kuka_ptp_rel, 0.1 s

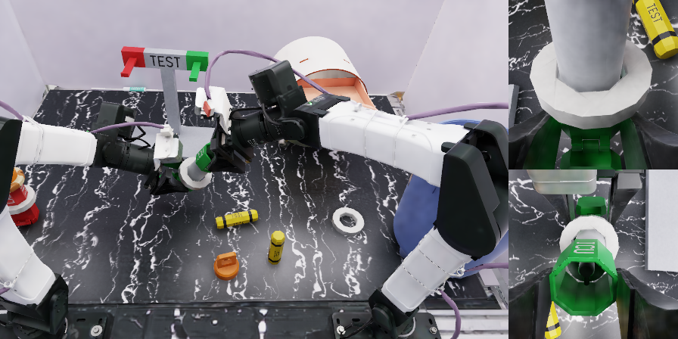R joints 42 86 67 -18 -33 -40, 271 30 199, 15 85 -50, 96 -1 28, 47. L joints -15 91 46 -6 57 63, 304 95 90, 11 -90 -41, -96 1 -29, 46. Camera -254 -10 708, 69 -6 -72, -2 -100 6

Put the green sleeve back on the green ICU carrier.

R: PTP_REL {A1 0.17, A2 0.76, A3 -0.38, A4 1.23, A5 0.16, A6 0.09}
R: GRIP(1.3)
L: GRIP(35.3)
